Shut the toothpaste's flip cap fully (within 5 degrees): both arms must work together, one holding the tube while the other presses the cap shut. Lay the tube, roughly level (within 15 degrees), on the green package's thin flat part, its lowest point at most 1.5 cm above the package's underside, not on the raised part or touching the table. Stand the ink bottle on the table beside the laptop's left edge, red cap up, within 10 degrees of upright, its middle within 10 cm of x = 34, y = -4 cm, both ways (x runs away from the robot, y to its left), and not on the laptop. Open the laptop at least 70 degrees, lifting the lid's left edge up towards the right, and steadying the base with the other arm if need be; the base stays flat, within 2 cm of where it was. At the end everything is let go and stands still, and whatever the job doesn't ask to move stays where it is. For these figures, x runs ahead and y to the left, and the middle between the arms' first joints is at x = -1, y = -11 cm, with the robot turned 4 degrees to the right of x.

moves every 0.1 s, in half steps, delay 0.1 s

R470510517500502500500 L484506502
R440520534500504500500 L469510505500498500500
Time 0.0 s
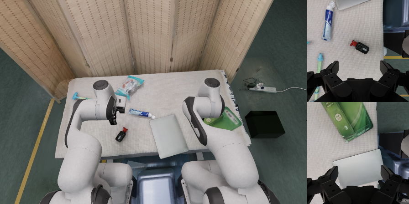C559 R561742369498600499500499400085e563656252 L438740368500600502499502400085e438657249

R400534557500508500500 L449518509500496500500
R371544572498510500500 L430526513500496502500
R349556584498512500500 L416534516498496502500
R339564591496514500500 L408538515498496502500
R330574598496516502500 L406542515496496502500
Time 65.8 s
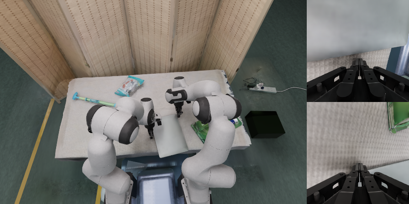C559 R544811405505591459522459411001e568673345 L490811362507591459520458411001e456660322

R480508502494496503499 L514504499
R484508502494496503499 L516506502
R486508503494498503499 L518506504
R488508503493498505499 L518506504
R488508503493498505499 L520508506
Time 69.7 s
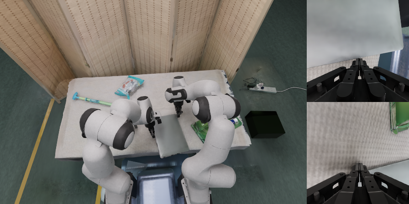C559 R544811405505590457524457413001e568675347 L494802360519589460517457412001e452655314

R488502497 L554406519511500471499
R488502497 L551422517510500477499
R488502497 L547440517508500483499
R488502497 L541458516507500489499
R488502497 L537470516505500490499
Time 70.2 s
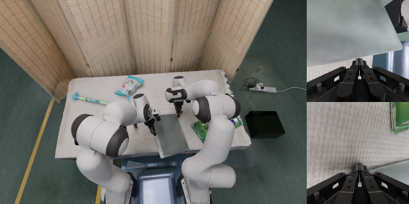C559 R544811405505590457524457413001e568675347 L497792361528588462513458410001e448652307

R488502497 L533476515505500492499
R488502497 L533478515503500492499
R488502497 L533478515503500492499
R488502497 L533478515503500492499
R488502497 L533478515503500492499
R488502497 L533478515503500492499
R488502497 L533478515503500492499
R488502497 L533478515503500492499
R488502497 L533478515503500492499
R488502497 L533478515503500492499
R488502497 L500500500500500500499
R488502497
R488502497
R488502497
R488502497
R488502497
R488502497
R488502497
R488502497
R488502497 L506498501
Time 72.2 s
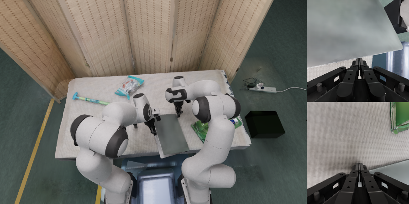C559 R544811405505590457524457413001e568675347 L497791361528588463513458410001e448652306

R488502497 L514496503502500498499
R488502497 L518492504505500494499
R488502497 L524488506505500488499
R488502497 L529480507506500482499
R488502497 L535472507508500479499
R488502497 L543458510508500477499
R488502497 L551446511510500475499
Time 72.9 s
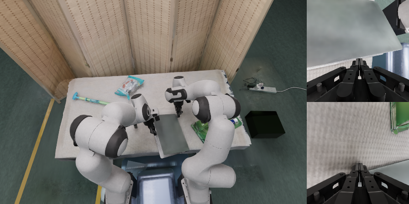C559 R544811405505590457524457413001e568675347 L497791361533587463511458410001e447652306

R496502500 L563432514510500477499
R504502500 L575420515508500477499
R516472504 L587412518508500481499
R529440507 L597410519506502482499
R547414511 L608410522504502484499
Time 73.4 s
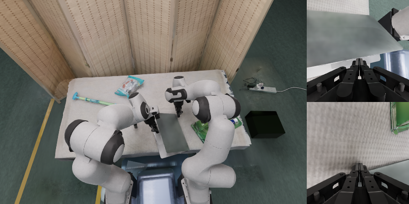C559 R544811406505590457524457413001e568674346 L503782362542585467507461408001e445650300

R565392512 L613416521501502488499
R587388512502502500540 L611428519499500492499
R597394511502502498540 L607438516
R586420504500502498540 L581456510494498497499
R590434503500502498540 L581466510492498499499
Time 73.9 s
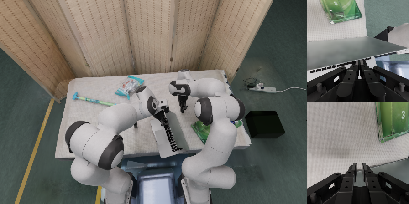C559 R552798410504590457525458413018e570670342 L520769367547583471504465406001e446650298

R594444503500502498540 L583472510492500501499
R584454500500502498540 L573478509492500501499
R594456503500502498540 L579484510492500501499
R604458506500502498536 L581488512492500501499
R592462503500502496527 L568492508492500501499
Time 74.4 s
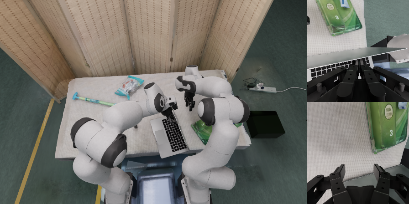C559 R563791412503590457525458413063e572668339 L532764370548583471504465406001e449651301

R572468499500502496518 L565496510492500501499
R549474495500500496509 L563498510494500503499
R533478491 L520488500494500503540
R529480489 L481480492494500503540
R529480489 L451474485496500504540
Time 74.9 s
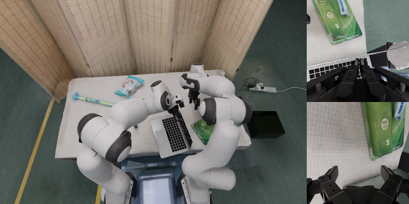C559 R570790414502590457525458413085e574668339 L541763371548582469503463407008e452652305

R529480489 L447474487496500504540
R529480491 L443466485498500504540
R525484492 L446462481498500504540
R519490492 L450462481497502506540
R509498493 L452464481497502506540
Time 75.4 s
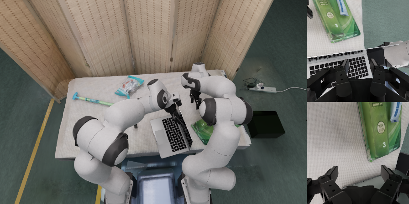C559 R573787413503590457524458413085e574668338 L537758371550581469504462407049e449651301

R501504492 L456470482497502506532
R499506494 L457476484497502508524
R496506498 L457482484497502508515
R498504502 L459484486497500510507
R498502504 L459484486497500510500
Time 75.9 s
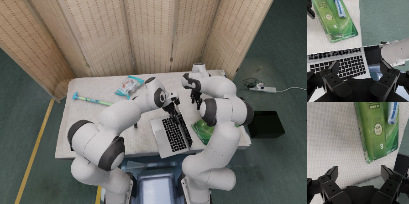C559 R574787412504590456524457413085e574667337 L534753370550581469503463407085e447650297

R497500506 L461484486497500510500
R497500506 L463488486497500508500
R497500506 L465492487497500508500
R497502506 L467498487497500508500
R498502504 L469500487497500508500
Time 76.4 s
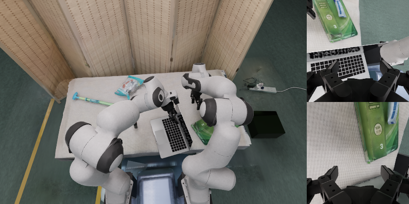C559 R574787412504590456524457413085e574667337 L533751370550581469503463407085e445650296

R498502504 L471500489497500508500
L471498489497500508500
L475496492497500508500
L484496494
L492498495
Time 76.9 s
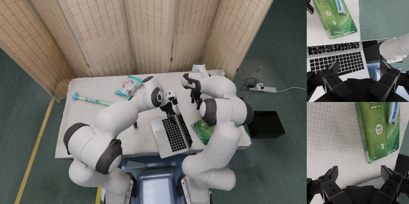C559 R574787412504590457524458413085e574667337 L529751369548582468504462408085e444649295

hold
L502502498
L504502500
L504502500
L506502501
L506502501
L504502500
L504502502
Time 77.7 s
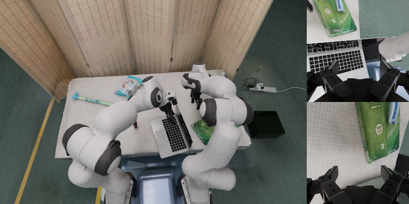C559 R574787412504590457524458413085e574667337 L529750368547582468504462408085e444649294

L504502504
L502502504
L502502504
L502502504
L502502504
L502502504
L502500504
L504500504
L504498504
L504498502
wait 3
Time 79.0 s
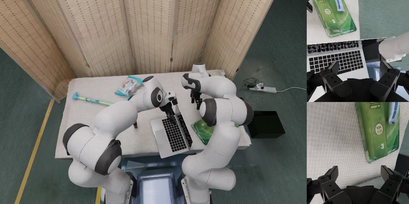C559 R574787412504590457524457413085e574667337 L529750368547582468504461408085e444649294

done
